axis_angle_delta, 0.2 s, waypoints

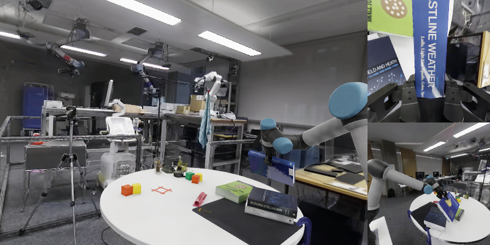R 641 -302 265, 16 -61 -78, 5 -78 62, 34. Camera 74 917 530, 74 -67 -6, -66 -75 7

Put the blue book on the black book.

position: -4.7 4.8 2.7; rotation: -0.94 -0.24 0.26 9.8; gripper: 0.0
